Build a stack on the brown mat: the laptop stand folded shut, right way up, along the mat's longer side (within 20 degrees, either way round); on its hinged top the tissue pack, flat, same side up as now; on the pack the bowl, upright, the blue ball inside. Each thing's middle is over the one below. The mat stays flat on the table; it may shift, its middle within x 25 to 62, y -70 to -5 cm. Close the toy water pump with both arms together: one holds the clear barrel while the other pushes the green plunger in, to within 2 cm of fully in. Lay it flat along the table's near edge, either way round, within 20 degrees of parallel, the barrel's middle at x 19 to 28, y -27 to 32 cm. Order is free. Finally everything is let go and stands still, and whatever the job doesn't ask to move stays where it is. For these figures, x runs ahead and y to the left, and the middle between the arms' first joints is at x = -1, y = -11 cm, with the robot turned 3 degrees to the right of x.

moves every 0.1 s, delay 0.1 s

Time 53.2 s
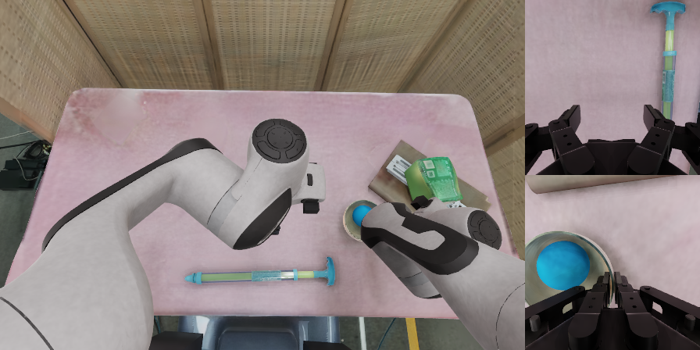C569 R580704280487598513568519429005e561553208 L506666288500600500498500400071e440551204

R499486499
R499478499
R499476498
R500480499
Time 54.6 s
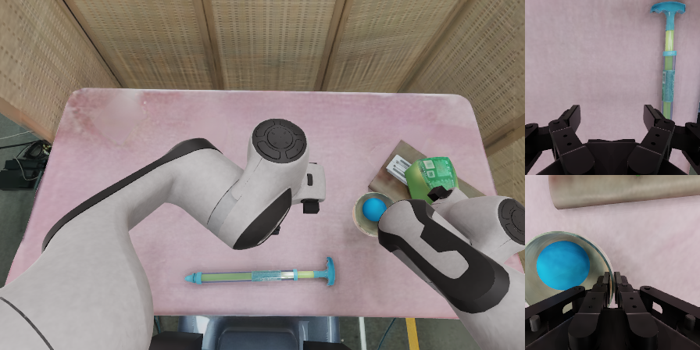C569 R585688282487598513568519429005e557550196 L506666288500600500498500400071e440551204

R523478512
R523479512
R523479512
R522480512
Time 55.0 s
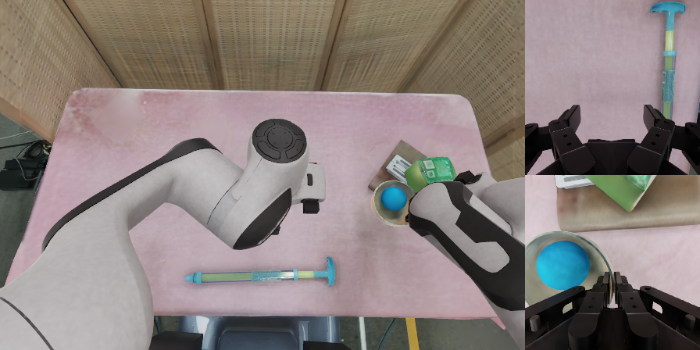C569 R595679288487598514568519429005e558550195 L506666288500600500498500400071e440551204

R525483513
R526485514
R527489516
R528491516
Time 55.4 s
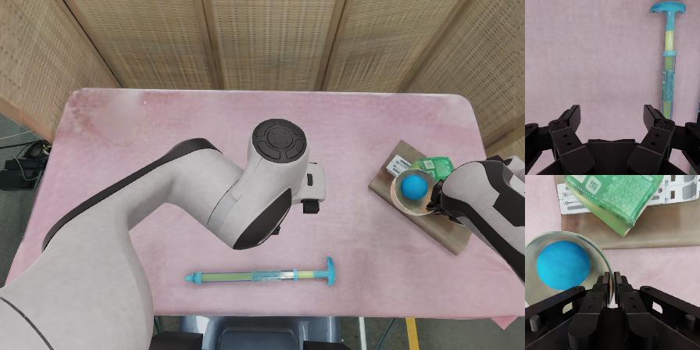C569 R604673292487598513568518429005e561550197 L506666288500600500498500400071e440551204

R529496516
R529499516
R528503516
R528504516
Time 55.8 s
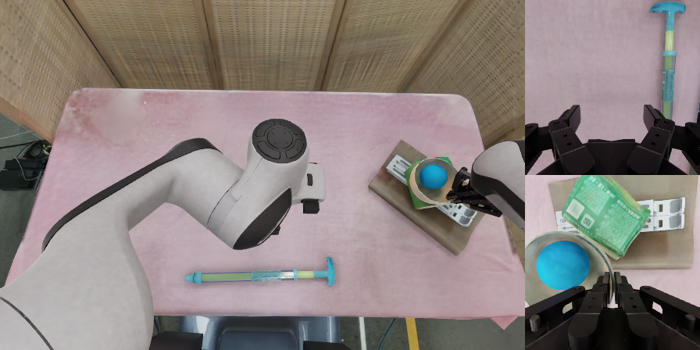C569 R616672299487598513568518429005e567553204 L506666288500600500498500400071e440551204

R529506516
R529506517
R526509516
R523512514
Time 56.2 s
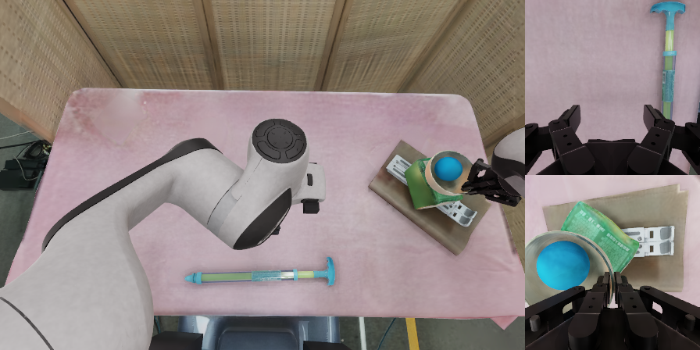C569 R628675305487598513568518429005e574557212 L506666288500600500498500400071e440551204

R513515508
R504517503
R498513501
R497510501
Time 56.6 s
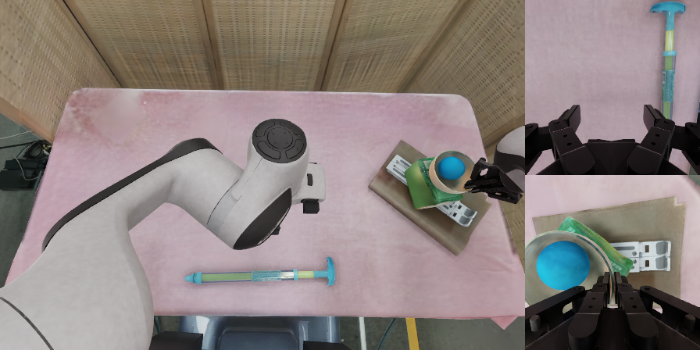C569 R633681307487598512568518429005e579561218 L506666288500600500498500400071e440551204

R498504502
R499501502
R499499502501500500519
R499499502501500500519
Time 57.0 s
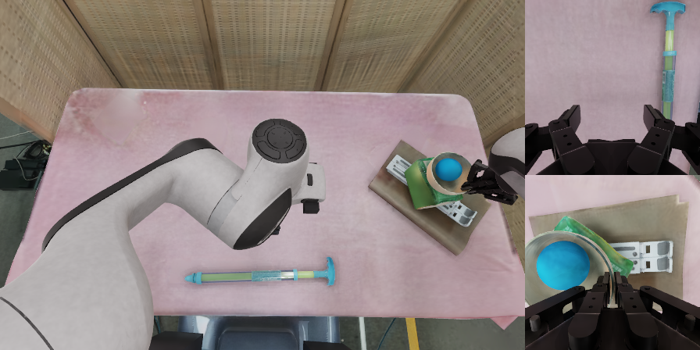C569 R633683307487598513568518429006e579561218 L506666288500600500498500400071e440551204

R498500501501500501517
R498500501501500501508
R500493499
R502486498
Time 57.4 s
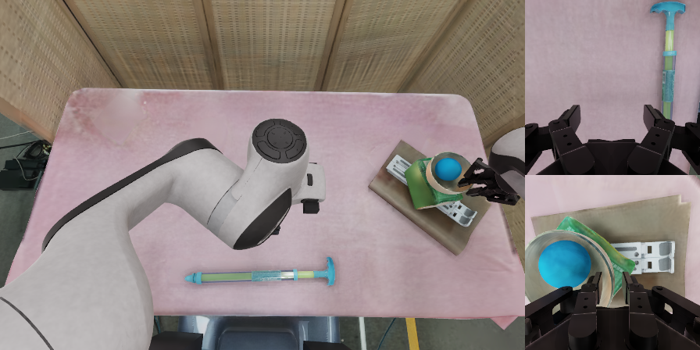C569 R633683308487598514568519429024e579561218 L506666288500600500498500400071e440551204

R502475496
R502470494
R498465489499500500516
R494463485499500500516
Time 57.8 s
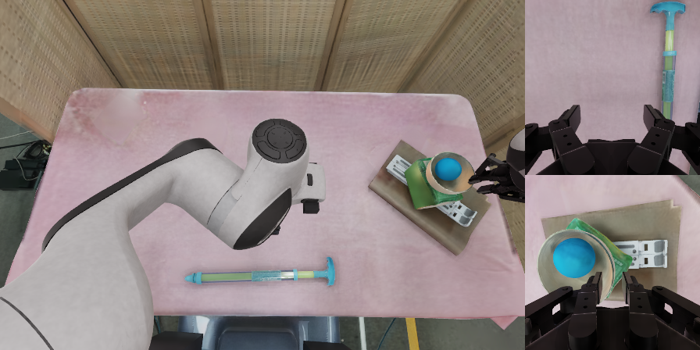C569 R634671306487598514568519429027e575557212 L506666288500600500498500400071e440551204

R491467484499500500527
R491472485500501500517
R493482489500501500520
R495487491500500500514
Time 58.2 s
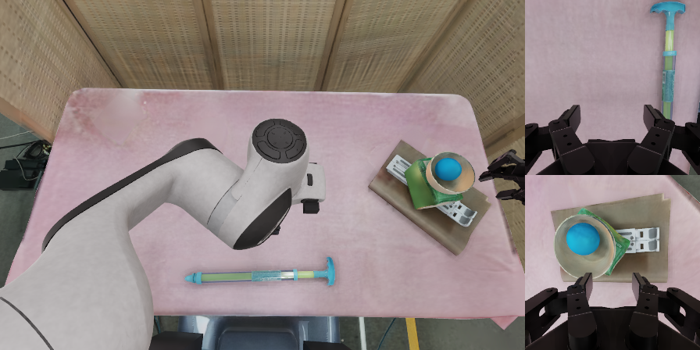C569 R631659301487598514568519429050e570553205 L506666288500600500498500400071e440551204

R497494495499500500505
R500499498
hold
hold
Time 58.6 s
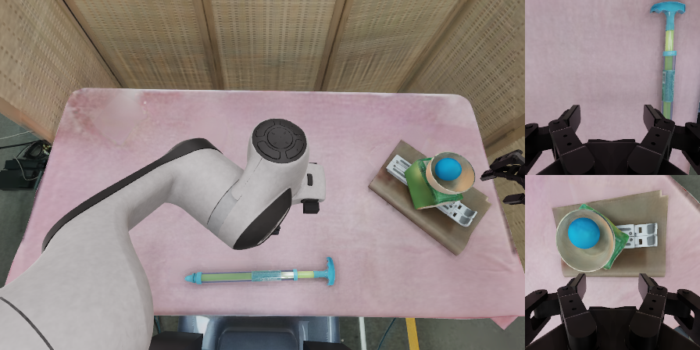C569 R630657299487598513568519429060e568552203 L506666288500600500498500400071e440551204

hold
hold
hold
hold
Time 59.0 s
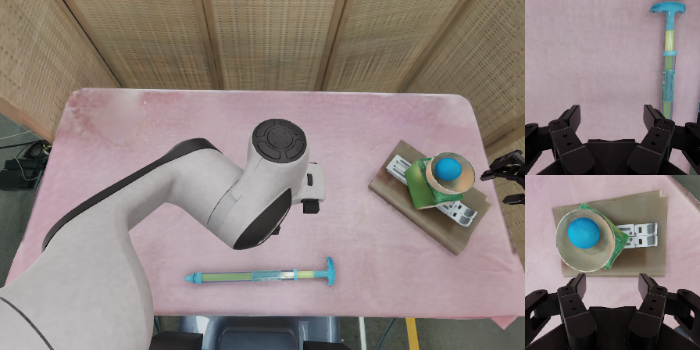C569 R630657299487598513568519429060e568552203 L506666288500600500498500400071e440551204

hold
hold
hold
hold
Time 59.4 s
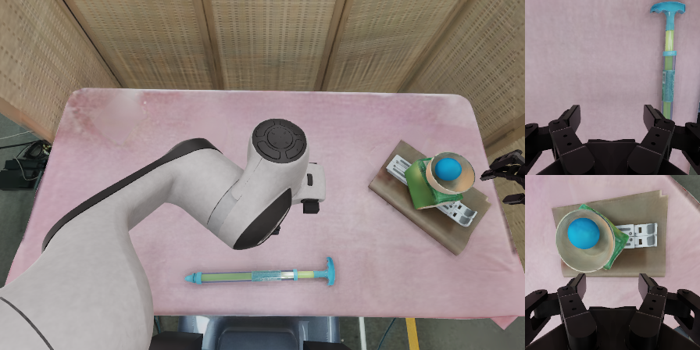C569 R630657299487598513568519429060e568552203 L506666288500600500498500400071e440551204

hold
hold
hold
hold
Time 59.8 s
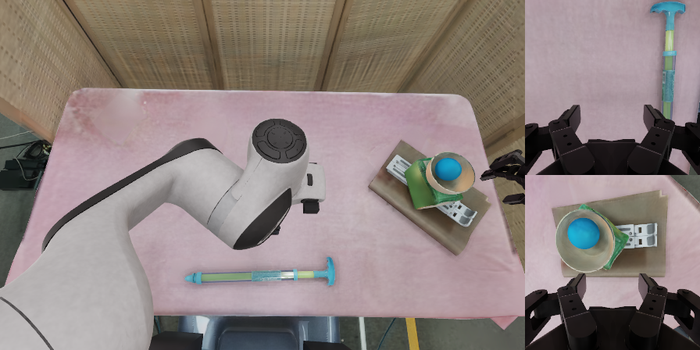C569 R630657299487598513568519429060e568552203 L506666288500600500498500400071e440551204

done
